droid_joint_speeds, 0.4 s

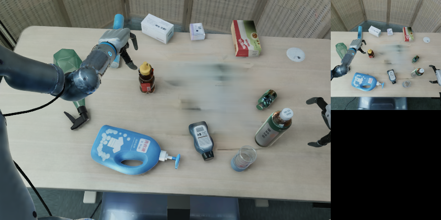R joints 8 -67 3 -99 -81 76 -17, 339 -358 195, 26 62 -74, 93 6 37, 102, tips -50 64 131, -57 155 130, -60 81 85, -71 68 75, -75 71 47. L joints -68 -76 -12 -81 10 43 26, 541 158 187, 5 -50 -86, 100 9 0, 69, tips -10 79 130, 2 139 140, 8 93 80, 28 73 79, 50 83 86. Camera 13 23 848, 46 3 -89, 7 -100 0

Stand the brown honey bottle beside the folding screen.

[0.00, 0.00, 0.00, 0.00, 0.00, 0.00, 0.00, 0.00, 0.000, 0.000, 0.000, 0.000, 0.000, 0.000, 0.000, 0.000, 0.000, 0.000, 0.000, 0.000, 0.000, 0.000, 0.000, -0.01, -0.30, 0.01, 0.26, 0.06, 0.04, -0.01, 0.31, 0.000, 0.000, 0.000, 0.000, 0.000, 0.000, 0.000, 0.000, 0.000, 0.000, 0.000, 0.000, 0.000, 0.000, 0.000]
